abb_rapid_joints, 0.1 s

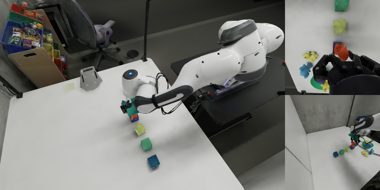R joints 44 65 -53 -98 65 128 54, 651 -28 107, 2 -1 -100, 100 1 2, 60. Camera 774 399 894, -24 -54 -81, -91 41 0
MoveAbsJ [43.9,65.4,-52.8,-97.7,65.0,128.1,53.6], vmax, fine, tool0;
g_MoveTo 59.8;

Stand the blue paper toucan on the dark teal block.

MoveAbsJ [43.7,65.0,-52.8,-97.7,64.9,127.6,53.3], vmax, fine, tool0;
g_MoveTo 58.8;
